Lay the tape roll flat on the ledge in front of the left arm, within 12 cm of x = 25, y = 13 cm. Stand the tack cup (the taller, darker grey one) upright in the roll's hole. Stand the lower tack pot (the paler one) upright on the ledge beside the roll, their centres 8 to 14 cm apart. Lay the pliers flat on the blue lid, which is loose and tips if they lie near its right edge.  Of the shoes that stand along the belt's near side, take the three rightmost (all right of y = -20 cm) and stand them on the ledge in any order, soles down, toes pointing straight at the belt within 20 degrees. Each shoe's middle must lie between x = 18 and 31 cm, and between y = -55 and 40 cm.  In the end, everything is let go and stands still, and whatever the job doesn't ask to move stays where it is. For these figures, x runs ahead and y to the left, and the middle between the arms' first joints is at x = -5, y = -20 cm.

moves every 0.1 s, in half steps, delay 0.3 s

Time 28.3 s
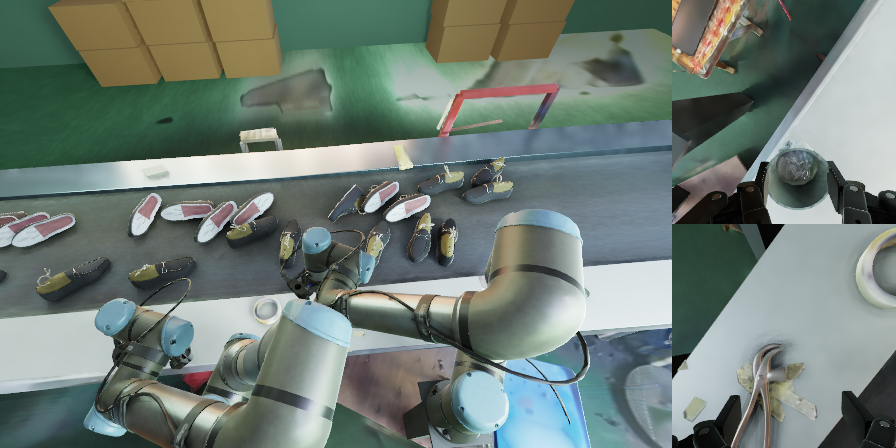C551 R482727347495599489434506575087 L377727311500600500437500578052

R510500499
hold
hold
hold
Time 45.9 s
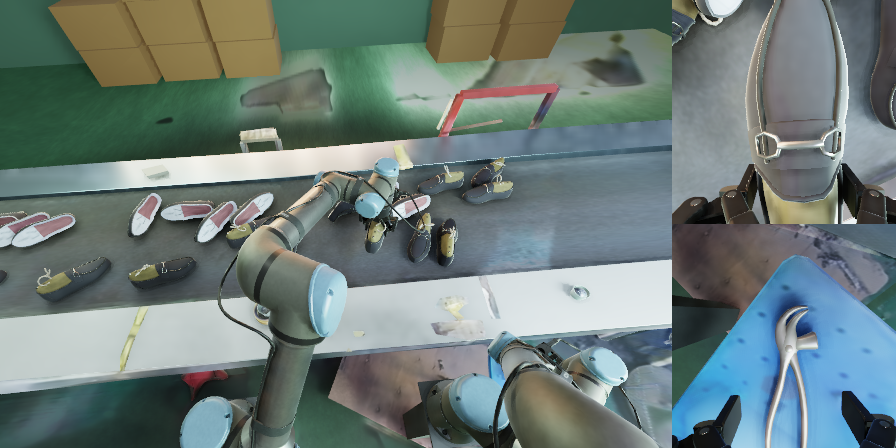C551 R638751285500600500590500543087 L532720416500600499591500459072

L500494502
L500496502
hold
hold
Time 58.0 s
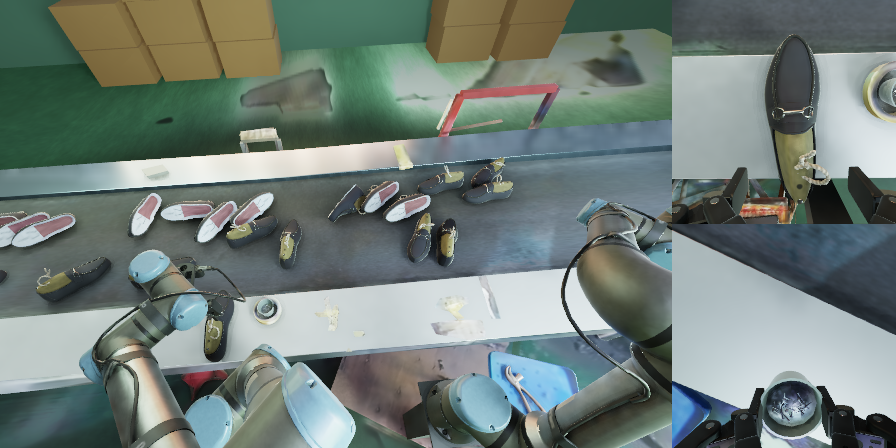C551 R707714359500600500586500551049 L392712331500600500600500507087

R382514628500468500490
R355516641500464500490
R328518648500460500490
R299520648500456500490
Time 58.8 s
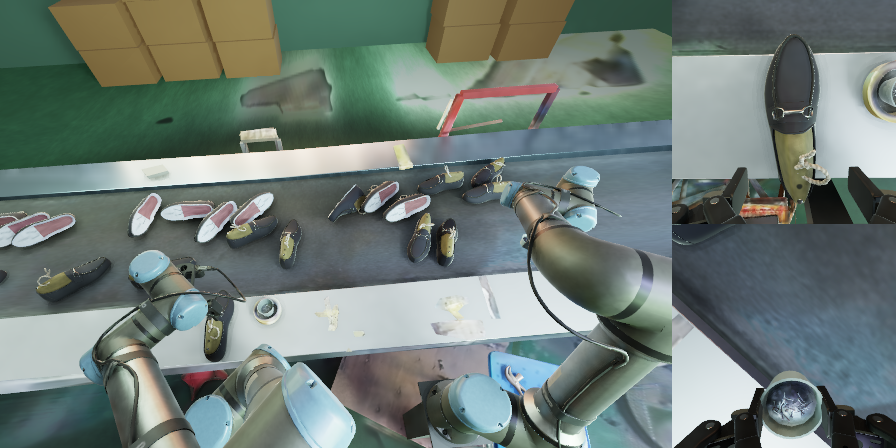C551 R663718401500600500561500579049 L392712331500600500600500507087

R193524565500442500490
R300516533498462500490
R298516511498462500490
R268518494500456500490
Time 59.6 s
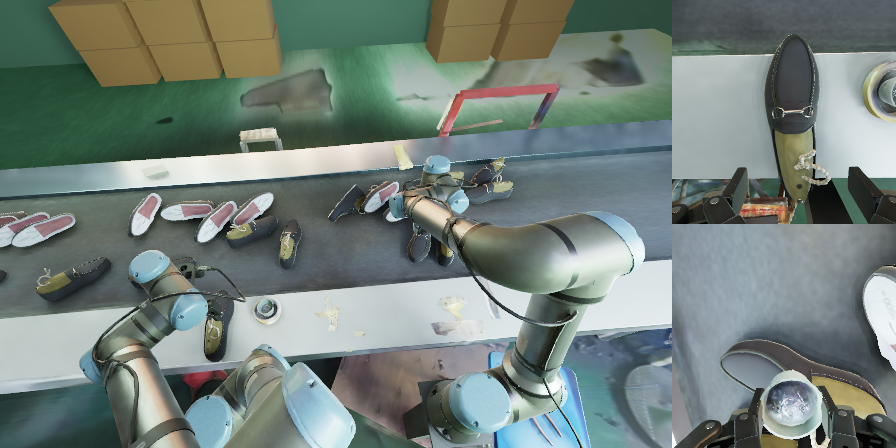C551 R576725424500600500507500600049 L392712331500600500600500507087

R318514438500464500490
R307516417500460500490
R244522374500444500490
R273520361500448500490
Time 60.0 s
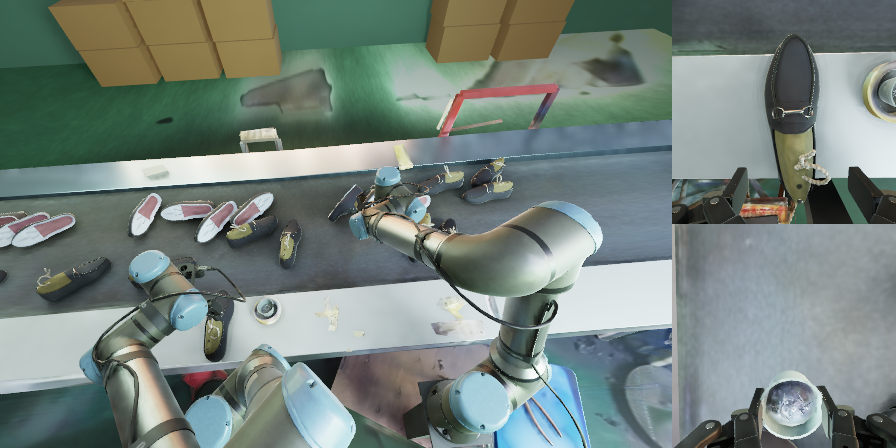C551 R536728416501600500480500598049 L392712331500600500600500507087

R300518354500452500490
R326518353500456500490
R353516358500460500490
R380514369500464500490
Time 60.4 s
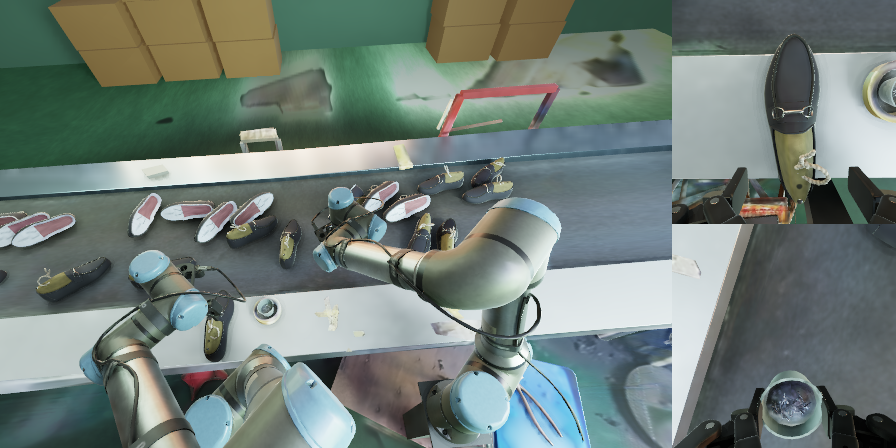C551 R500731398501600500454500589049 L392712331500600500600500507087

R404512382500470500490
R429508403500476500490
R449506427500482500490
R471504457500490500490
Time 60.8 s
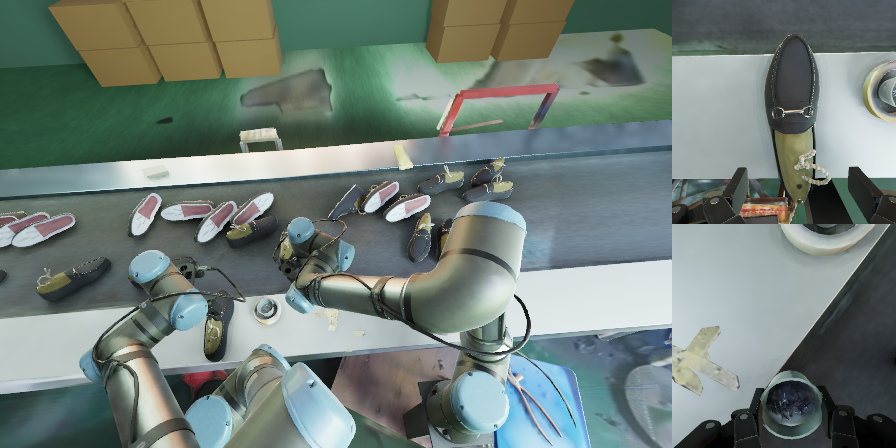C551 R472734372501600500433500574049 L392712331500600500600500507087

R488502481
R498502496
hold
hold
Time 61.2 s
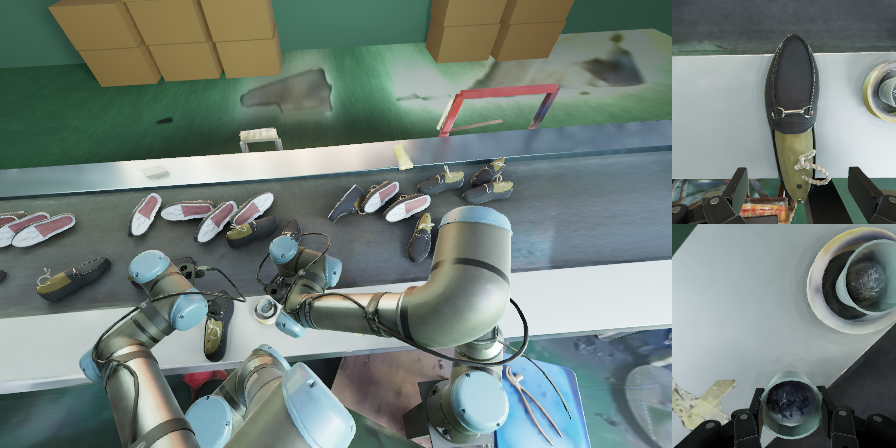C551 R461735357500600501424500565049 L392712331500600500600500507087

hold
R500510500
R500520500
R502526500
R502526500
R502520500
R500516500
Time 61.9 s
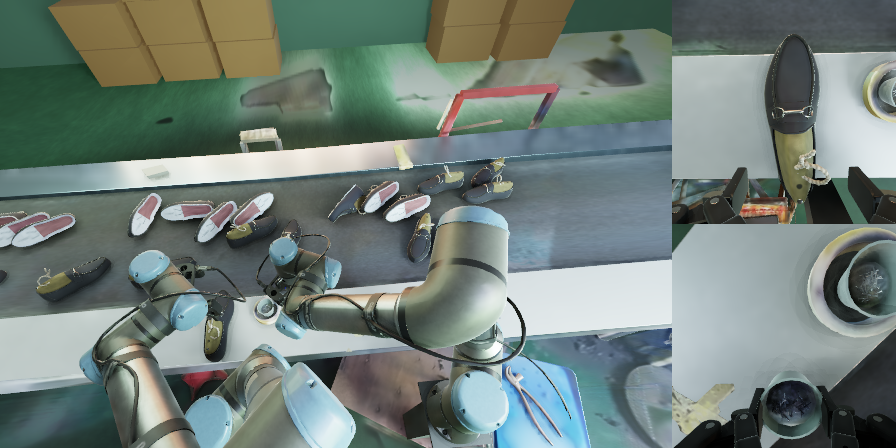C551 R461737357500600501424500565049 L392712331500600500600500507087

R500508500
R500506500
R502502500498500500518
R502502500498500500518
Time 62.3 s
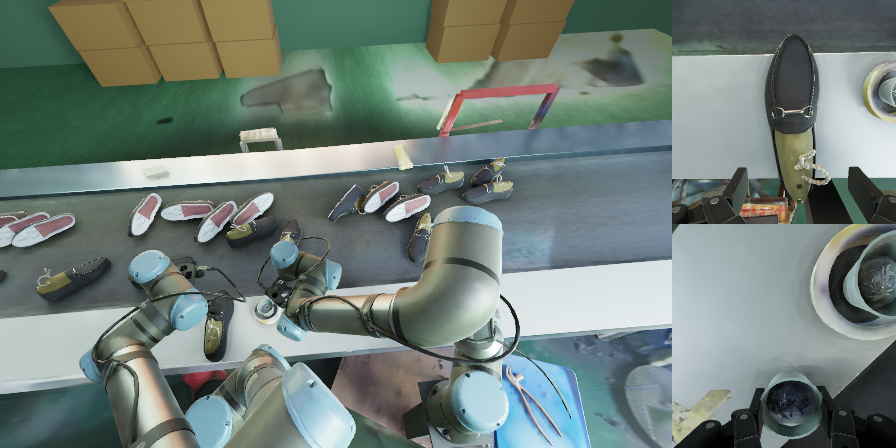C551 R461740357500600501424500565049 L392712331500600500600500507087

R502502500500500500518
R500502500500500500513
R500490500500500500522
R500478500500500500520
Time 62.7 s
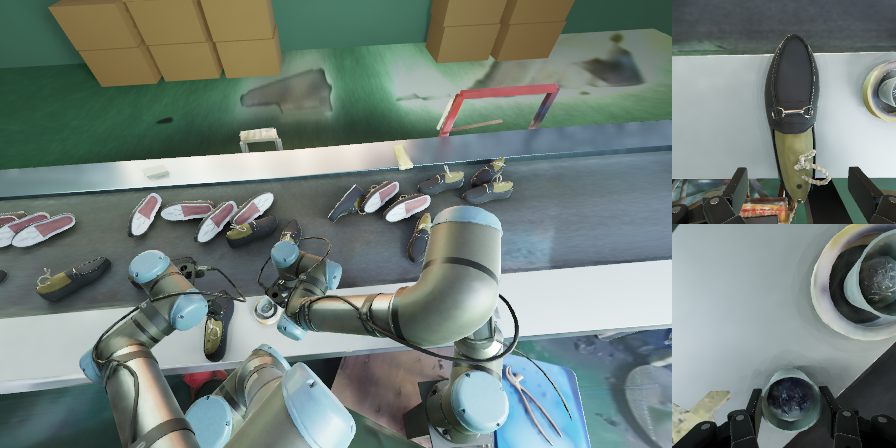C551 R461741357500600500424500565059 L392712331500600500600500507087

R500468500500500500520
R498468502500500500508
R496468500
R498468502
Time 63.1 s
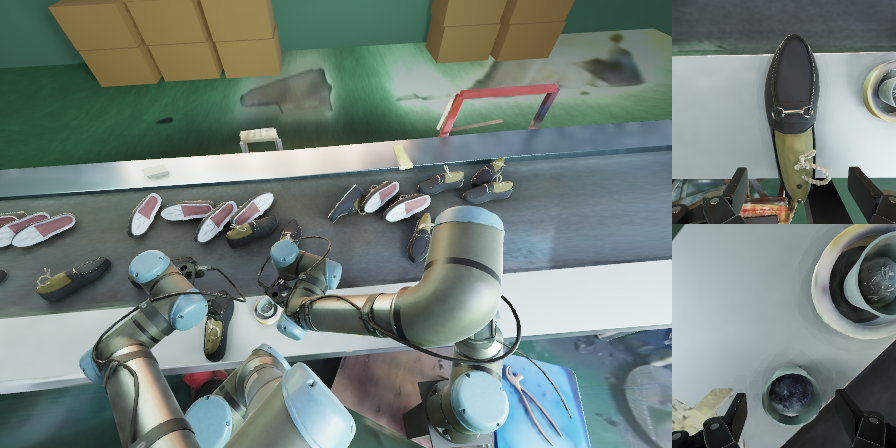C551 R461740357500600500424500565079 L392712331501600500600500507087

R498466500
R498466500
R498476500
R498488500
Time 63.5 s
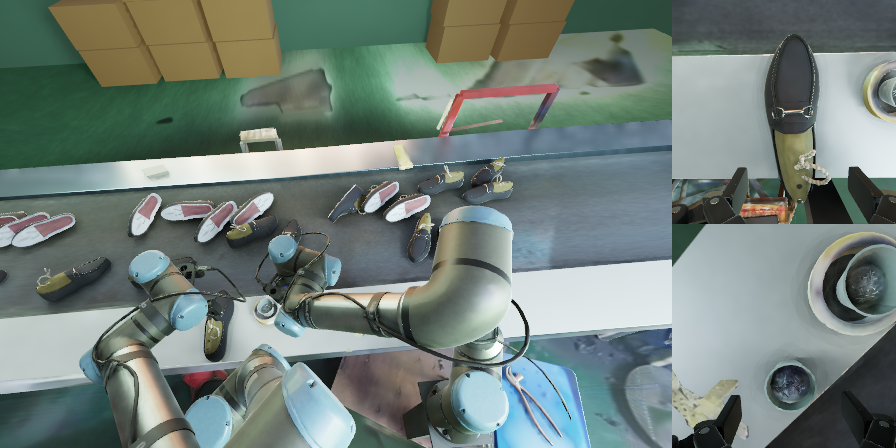C551 R461734357501600500424501565087 L392712331501600500600500507087

hold
hold
R503498508
R513496527500498502500
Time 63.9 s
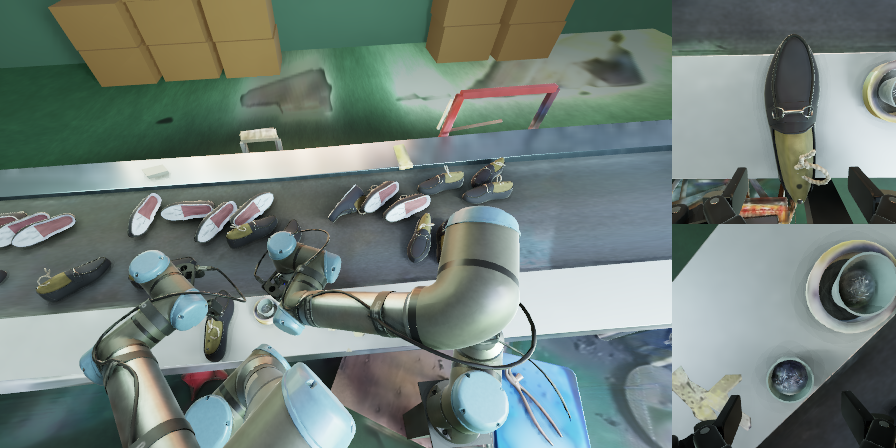C551 R461730357501600500424501565087 L392712331501600500600500507087

R529496557500496502500
R546496589500494502500
R565498615500492500500
R588498635500490500500
R609498649500490500500
R633498660500490500500
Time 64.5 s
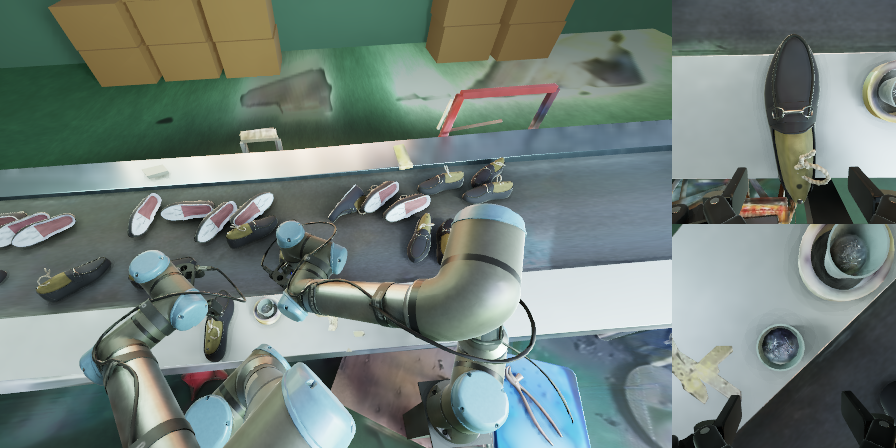C551 R467729368499600500422500563087 L392712331501600500600500507087

R655498664500488500500
R677498661500486500500
R698498653500486500500
R711500639500488498500
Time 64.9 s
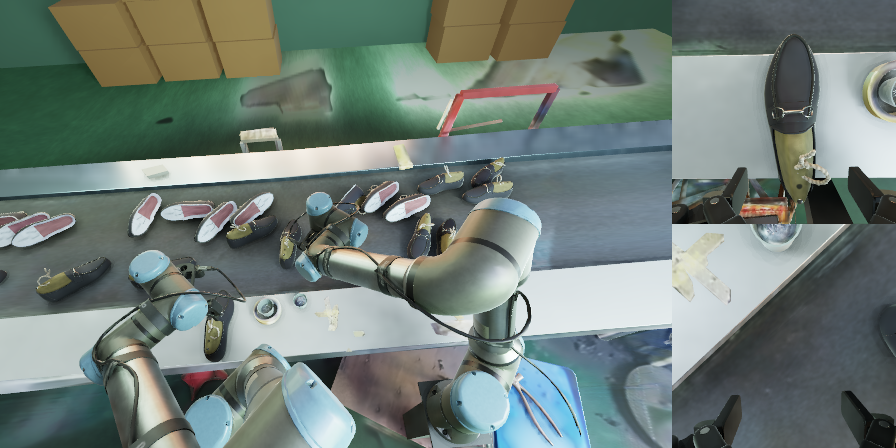C551 R487729395499600500418499558087 L392712331501600500600500507087

R721500624500488498500
R725500605500488498500
R725500585500488500500
R715500566500488500500
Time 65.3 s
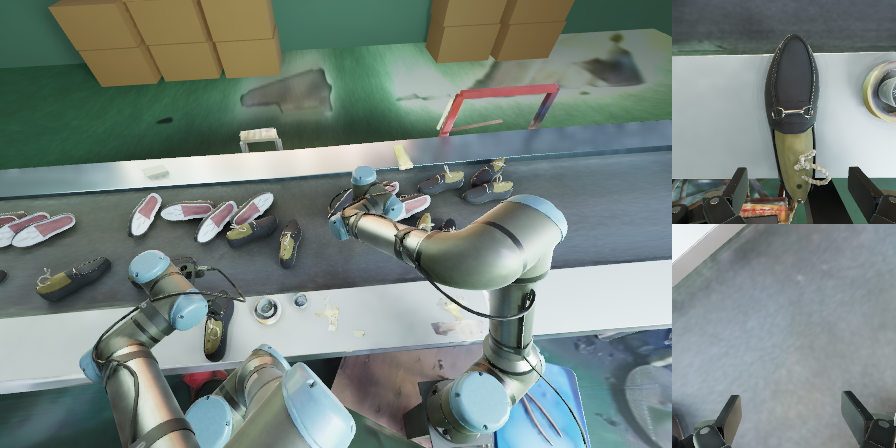C551 R523728422499600500414499551087 L392712331501600500600500507087

R701502548500490500500
R677502532500492500500
R647502520500494500500
R610502512500494500500
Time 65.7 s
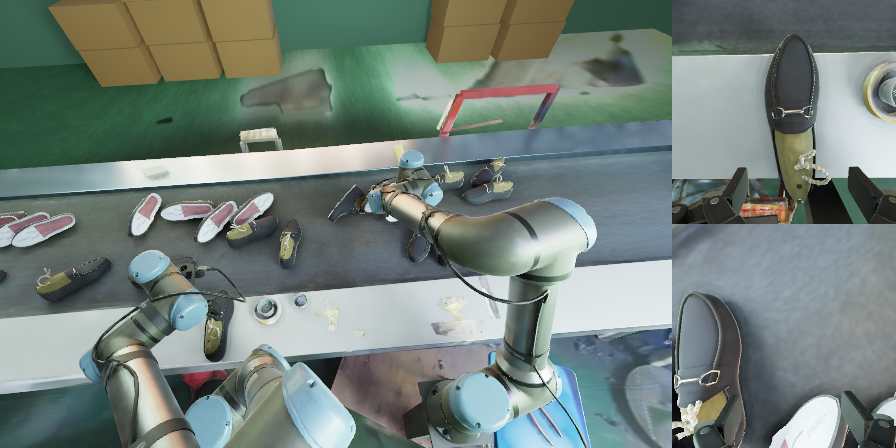C551 R562728438500600500410500544087 L392712331501600500600500507087

R567502506
R528502503
R508502501
hold
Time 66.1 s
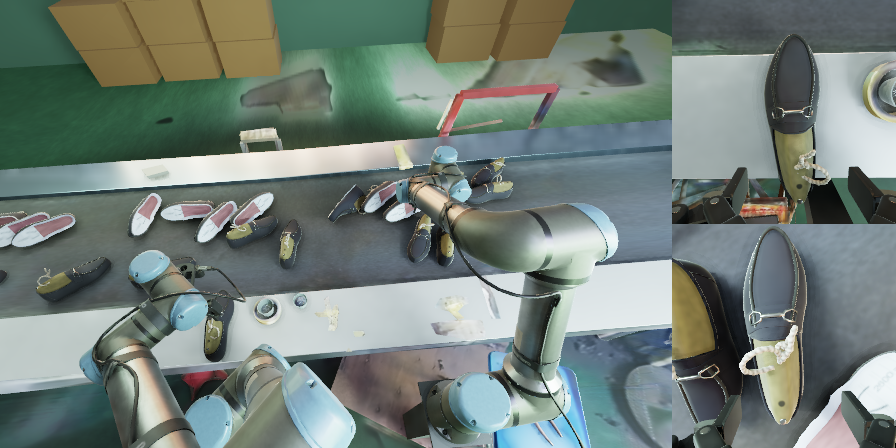C551 R587728441500600501409499540087 L392712331501600500600500507087

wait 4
R497506490
R494514483
R489520475
R487518475
R487516475500502500500
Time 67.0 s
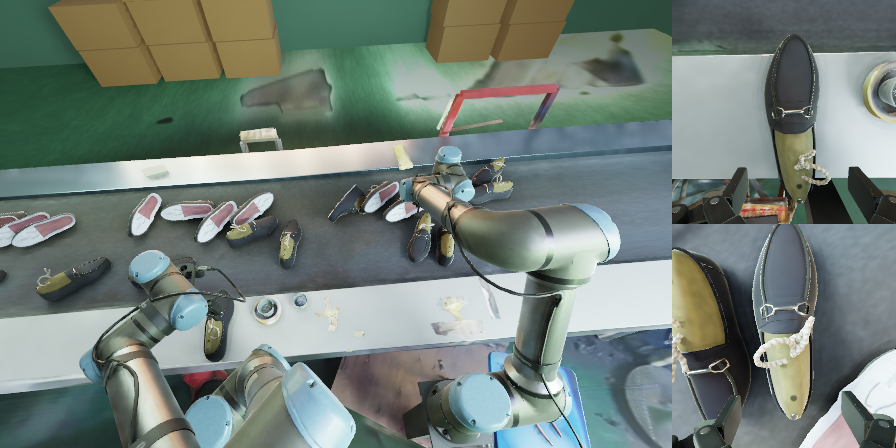C551 R590729441500600500408500540087 L392712331501600500600500507087

R489516475
R492518479
R492522481
R492526487
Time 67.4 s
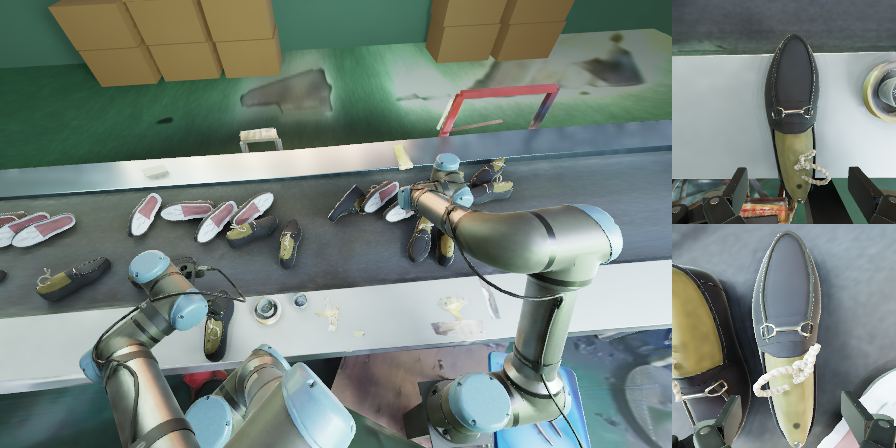C551 R588732436500600500409500541087 L392712331501600500600500507087

R495528491
R498532496
R498534498
R498534498
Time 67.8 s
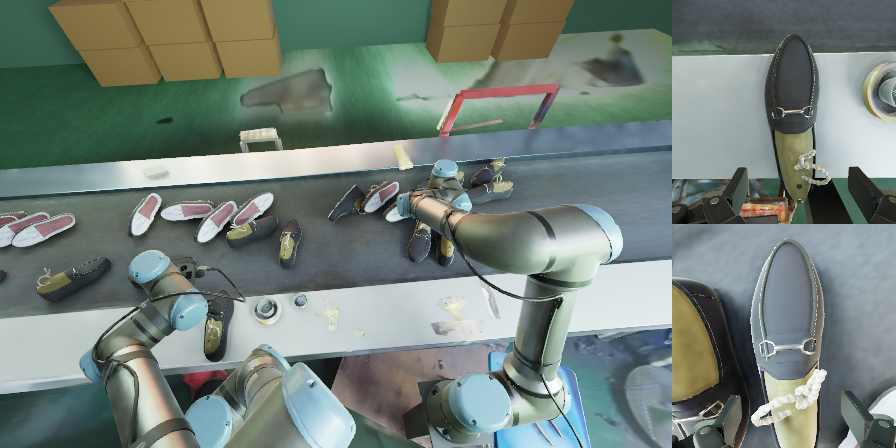C551 R587736433500600500409500541087 L392712331501600500600500507087

R498534498
R500532498
R500532498
R500526498
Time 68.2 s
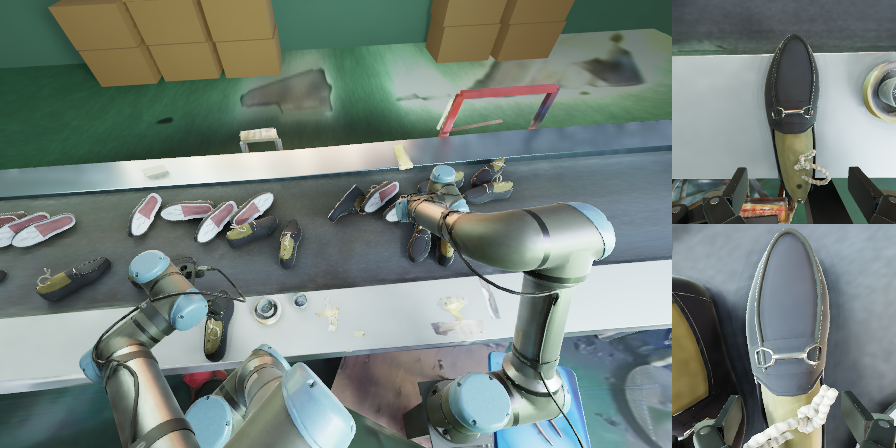C551 R586741433500600500409500541087 L392712331501600500600500507087

R500524498
R500514500
R500506498
R500500498500502500460
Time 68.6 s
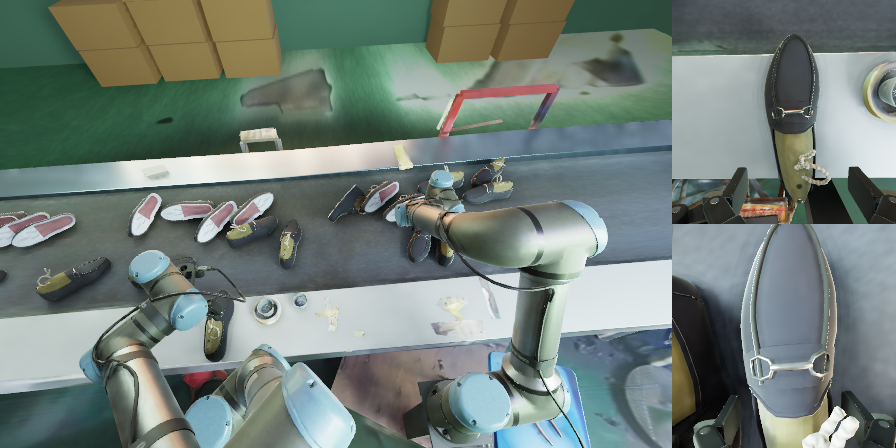C551 R586747433500600500409500541087 L392712331501600500600500507087

R500498500500502500460
R500496500500502500460
R500494500500500498460
R500492500500500500460
